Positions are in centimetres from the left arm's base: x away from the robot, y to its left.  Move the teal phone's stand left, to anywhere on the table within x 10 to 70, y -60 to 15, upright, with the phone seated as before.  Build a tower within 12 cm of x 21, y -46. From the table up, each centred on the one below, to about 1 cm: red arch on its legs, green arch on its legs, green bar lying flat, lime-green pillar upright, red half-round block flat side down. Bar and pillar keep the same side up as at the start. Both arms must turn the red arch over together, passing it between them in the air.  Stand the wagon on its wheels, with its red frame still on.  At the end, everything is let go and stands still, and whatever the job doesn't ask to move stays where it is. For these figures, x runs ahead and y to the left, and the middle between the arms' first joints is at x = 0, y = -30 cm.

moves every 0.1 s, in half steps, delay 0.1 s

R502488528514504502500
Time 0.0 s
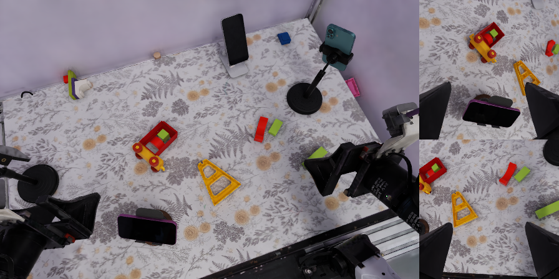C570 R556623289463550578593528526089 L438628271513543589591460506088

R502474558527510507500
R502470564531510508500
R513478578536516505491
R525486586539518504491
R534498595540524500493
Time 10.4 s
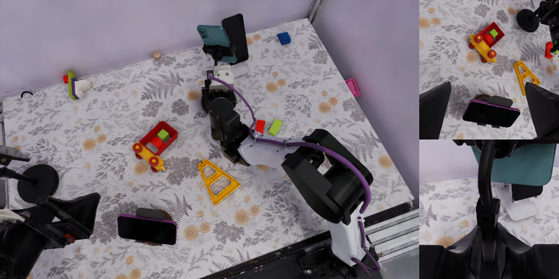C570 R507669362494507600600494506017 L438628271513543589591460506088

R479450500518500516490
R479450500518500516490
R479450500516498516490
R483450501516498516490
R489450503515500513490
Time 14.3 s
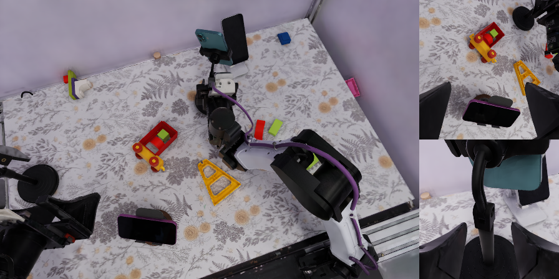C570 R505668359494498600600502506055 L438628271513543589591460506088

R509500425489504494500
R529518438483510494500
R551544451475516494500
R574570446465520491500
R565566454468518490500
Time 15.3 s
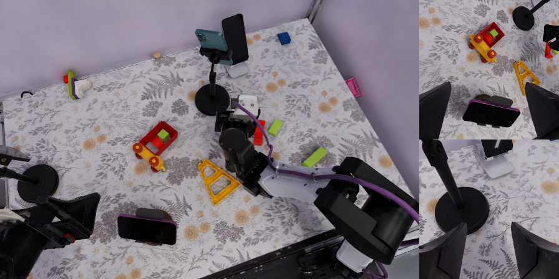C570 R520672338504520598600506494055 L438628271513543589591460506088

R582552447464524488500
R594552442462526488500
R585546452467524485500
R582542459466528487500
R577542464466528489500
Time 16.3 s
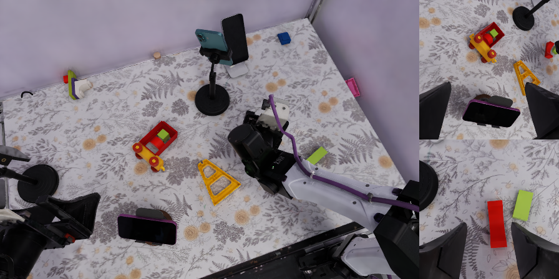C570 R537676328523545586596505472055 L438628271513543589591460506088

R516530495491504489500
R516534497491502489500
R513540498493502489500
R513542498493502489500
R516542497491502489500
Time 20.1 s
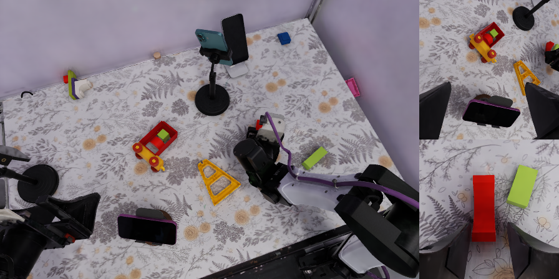C570 R539693325518547586598500480025 L438628271513543589591460506088

R496498501500500500475
R497498501500500500475
R497498501500500500475
R494470506502500501490
R488444511503500503490
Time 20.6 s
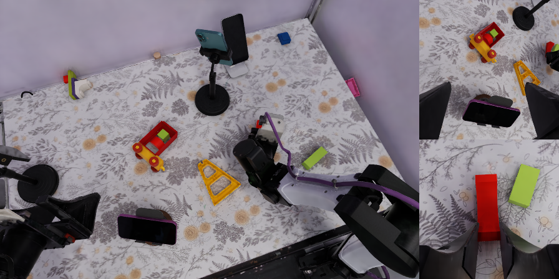C570 R539693325518547586598499480025 L438628271513543589591460506088

R491418501502500507490
R498398487501500511490
R493402464502498526490
R483420448500498540490
R475440440499496550490 L516500501497502489500
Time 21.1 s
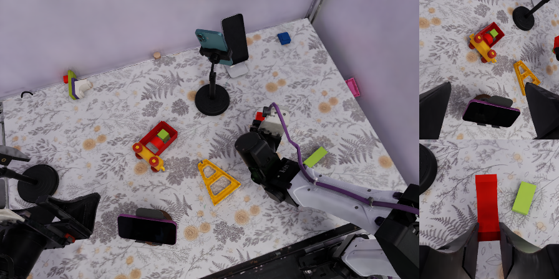C570 R535676324511545588598511482025 L438628271513543589591460506088

R477454434495498553490 L533498502497506476500
R482462431495498555490 L561494507493512462495
R484460432494498557490 L587492511493518451495
R484458434496498558490 L604486515495524444492
R483456436495496559490 L606476517498524441495
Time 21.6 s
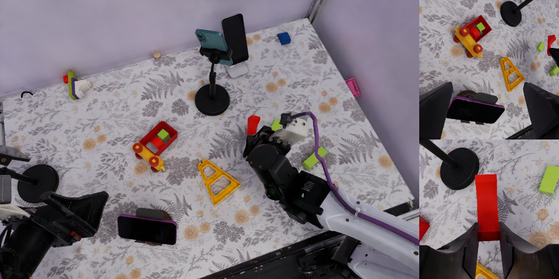C570 R530664314494544589590541486025 L445629272522544587584446506084

R480458437495496559490 L603470521501524439493
R478458438495494559490 L601474520501526439495
R476458438496494558490 L603476521501528439493
R475458440498494558490 L601472518503528440495
R475454441498494558490 L602466516505528439493
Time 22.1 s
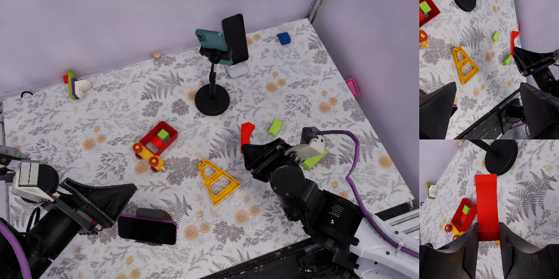C570 R523651302472536589568573492025 L464627276548533581558419499073

R475450446500496559490 L600460516505528439495
R474436450501498561490 L599456511507528439492
R477428453504500564490 L598454509507528439495
R484422459506502567490 L596454502507530439492
R489420463508506568490 L595456499506530441495
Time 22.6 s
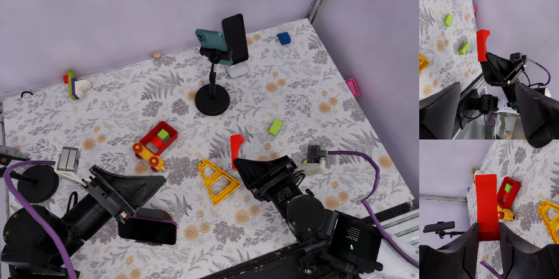C570 R516640290455523586540592496025 L481625279567515573527404495064

R492428466507506563490 L589468499505530447492
R493438470505506556490 L580480499502526454495
R499452479504506547490 L566488498502522463500
R506464489502506539490 L548486495503518472500
R506478494502506528490 L537488497504512482500
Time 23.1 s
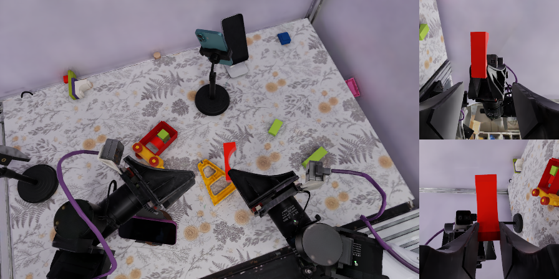C570 R512629283449507586513599500025 L494626281577499563501400498057

R508490496500504521490 L530492499505508491500
R506498496499502516490 L527500500503506497500
R506504496500502513490 L524504504502504501500
R506508496499502510490 L522502505
R506508496499502508490 L521498507501502503500
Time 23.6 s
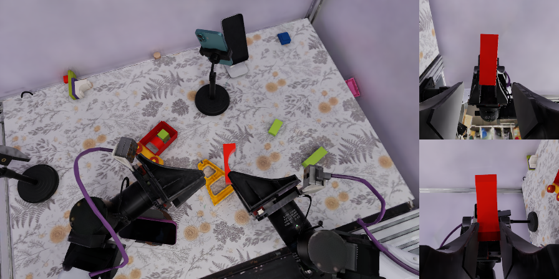C570 R512627281448502586505600500025 L498628281580498560498400500057

R505508497499502508490 L520498511
R504510499500502506490 L519496512
R504512499 L515492511
R506510502 L512488508
R508510502 L511482506508500502500
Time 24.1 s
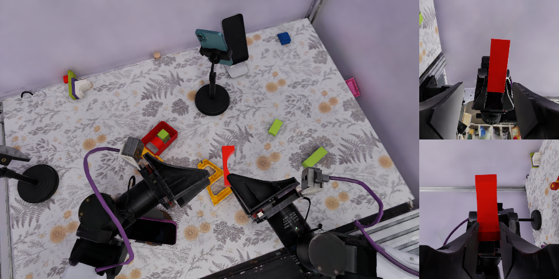C570 R511627281448501585503600500025 L500630282580500560499400502057

R508510502 L511480506508500501500
R508510502 L511480506508500501500
R508508502 L509482505508500502500
R506502502 L507486504506500502500
L503494503
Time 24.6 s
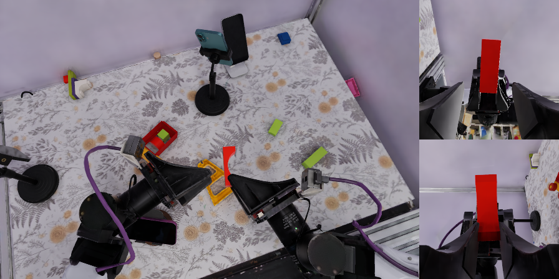C570 R512629281449501586502600500025 L501628283580499560499400499057

hold
L500504500
hold
hold
hold
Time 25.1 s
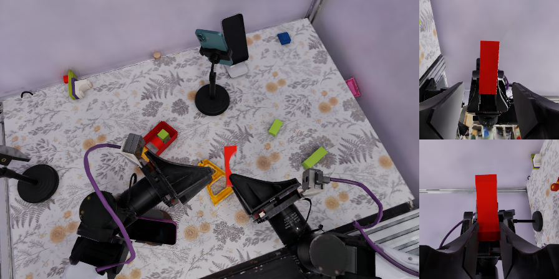C570 R512628281449500586501600500025 L501628283580499560500400499057

hold
hold
L513496511504496501500
R501500498 L525492521510492503500
L541492530510494501500
L547494536508496501500
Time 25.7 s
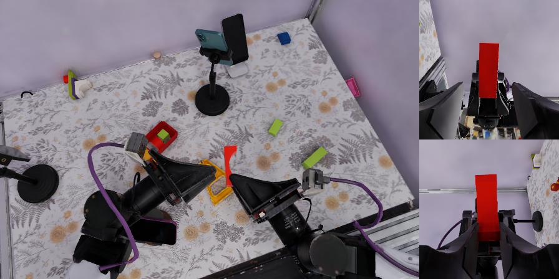C570 R512628281449500586501600500025 L505628284580499561501400498057

L541494536506496500500
L532490531506496500500
L517484520507496498500
L505486512507496498500
L498492506
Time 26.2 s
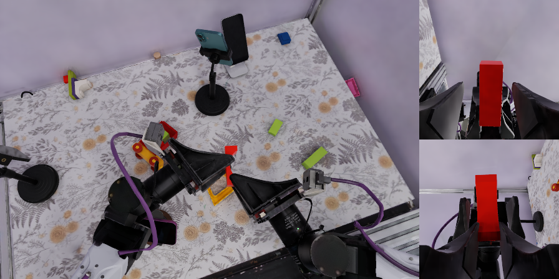C570 R513628281449500586500600500025 L511628289579499561502400497057

L499494502
L499494502
L499494502
L500494500
L500496500
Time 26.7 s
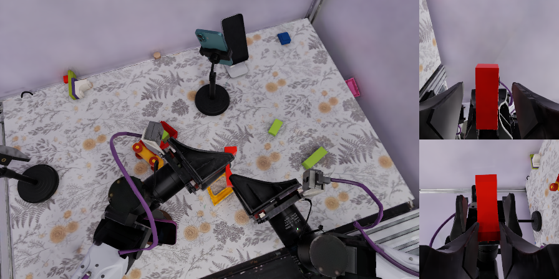C570 R513629281449501586501600500025 L511627290578498562501400496057

L500498500503500499460
L500500500500500500460
L500502500500500500460
L499498497500500500476
L499498497500500500476
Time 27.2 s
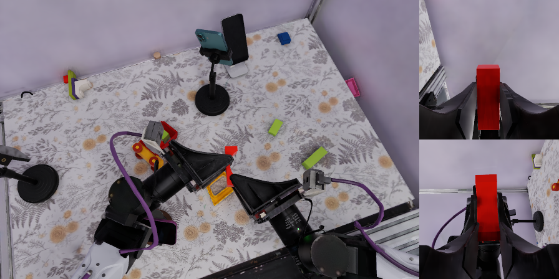C570 R513628281449500586500600500025 L511627290578498562501400495025

L499498497500500500476
R497502501500500500535
R497502501500500500535
R497502501500500500532
hold
hold
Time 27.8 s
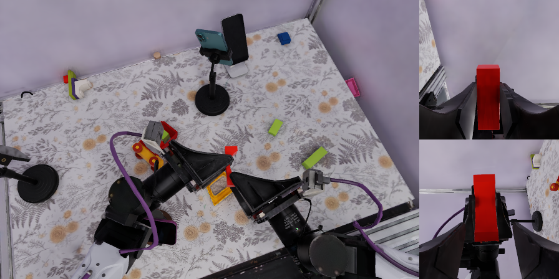C570 R512629281449501586501600500059 L511627290578498562501400495025

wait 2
R510498482 L483500486
R521496467 L469502473
R540506448497500495500 L478520472499502515490
R560524444494504487500 L493538477501504530490
R553538465493508483500 L502540488499506529490
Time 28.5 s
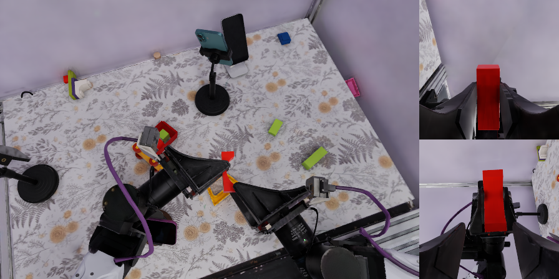C570 R514625274446499584497600500059 L509627287578498562503400493025

R557568499487512468500 L512558495497506537490
R560586528480514458500 L524554497497506541490
R551584531479510460500 L526540498501506536490
R555578526471502459500 L530554499500506544490
R553580517465494459500 L527580502498504552490
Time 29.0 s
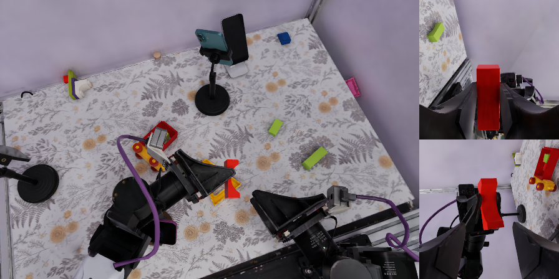C570 R525634274450514586511599491059 L512634285579515560525404491025

R556584516458488455500 L525596506495502559490
R556582510454482454500 L525610506494502563490
R555572512452482453500 L519614506493500567490
R553564513453480449500 L515612505493500567490
R553556517457484450500 L515598505496500566490
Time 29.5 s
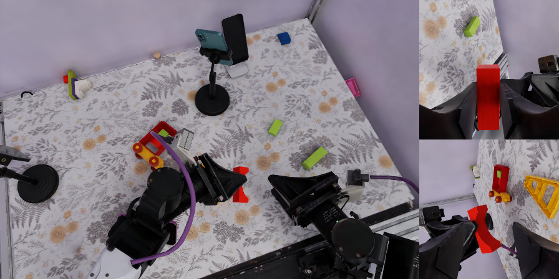C570 R538645283461545580533588467059 L519648284571540558555417489025

R550554520462486454500 L515588505496500564490
R535544507471484465500 L507572504496500551490
R540536513476488469500 L507568504496500551490
R546530521478492470500 L506568502496500551490
R546520526483498474500 L508560502495500547490
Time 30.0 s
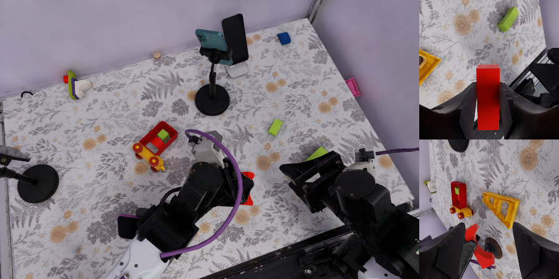C570 R548654289475568569551570450059 L524658285558559557577437487025

R551526531480500470500 L511566499495502549490
R553530530477498467500 L509570499495500553490
R546520527481500473500 L504562501495500547490
R551524531478500472500 L506566496494500551490
R554532528474500471500 L504570493494500557490
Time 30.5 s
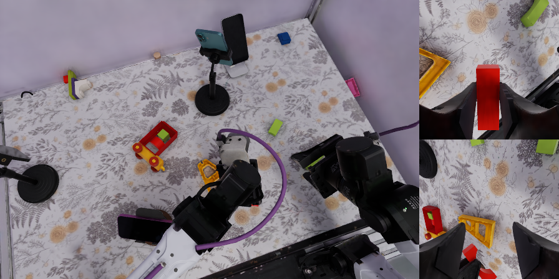C570 R557662296492581557560550438059 L529666284544571556589458484025

R548518522482500477500 L499556497495498547490
R553522525479502474495 L502564494497500549490
R561524526478504470495 L494568492495500553490
R557518527481506473500 L494554500495500547490
R564526529479506468500 L514560502498502544490
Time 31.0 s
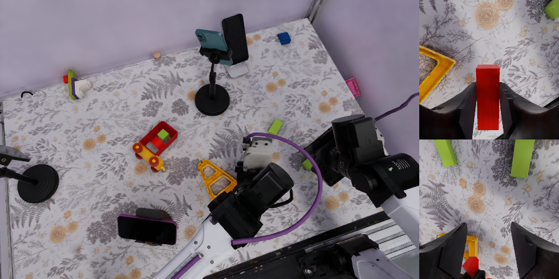C570 R566668302506590544564530429054 L535673285527579556596481481025

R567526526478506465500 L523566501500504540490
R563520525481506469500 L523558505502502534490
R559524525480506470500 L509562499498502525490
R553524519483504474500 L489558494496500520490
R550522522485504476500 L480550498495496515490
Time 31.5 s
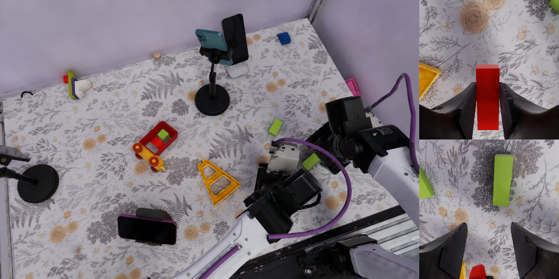C570 R573675307520593532565512425054 L542680285519581556597494476025

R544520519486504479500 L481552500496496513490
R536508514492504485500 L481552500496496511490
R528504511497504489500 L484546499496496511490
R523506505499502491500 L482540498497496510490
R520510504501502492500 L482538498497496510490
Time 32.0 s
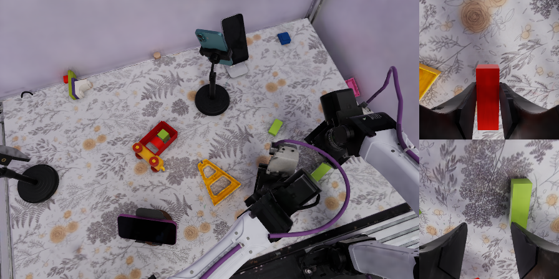C570 R577679309526593525564503424054 L541682285518581556597495476025

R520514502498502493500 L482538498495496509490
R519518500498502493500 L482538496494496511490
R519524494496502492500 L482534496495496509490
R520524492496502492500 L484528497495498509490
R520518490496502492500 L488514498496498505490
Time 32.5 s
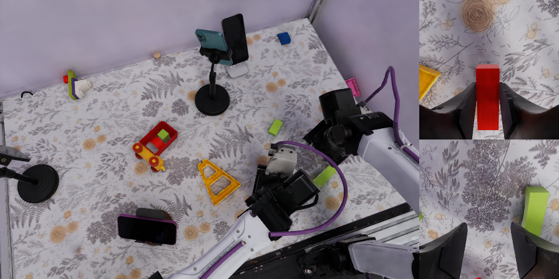C570 R577682310526593525565503424054 L540687285515582555597498477025

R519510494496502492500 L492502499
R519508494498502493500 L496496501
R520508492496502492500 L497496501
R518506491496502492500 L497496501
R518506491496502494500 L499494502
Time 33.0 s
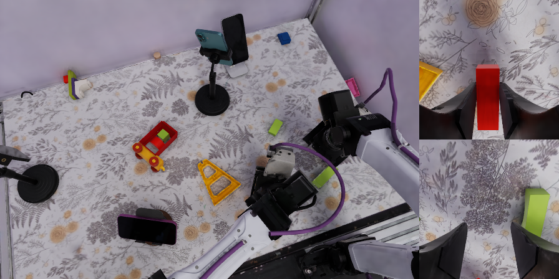C570 R578682310527593525564502423054 L539688284514583554597499477025

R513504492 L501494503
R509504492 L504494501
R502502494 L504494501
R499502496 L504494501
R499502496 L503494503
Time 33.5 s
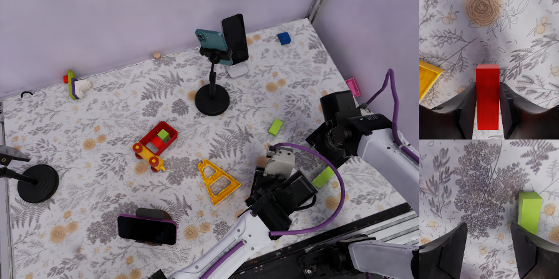C570 R580683309529593524564500423054 L539688284514583554597499477025

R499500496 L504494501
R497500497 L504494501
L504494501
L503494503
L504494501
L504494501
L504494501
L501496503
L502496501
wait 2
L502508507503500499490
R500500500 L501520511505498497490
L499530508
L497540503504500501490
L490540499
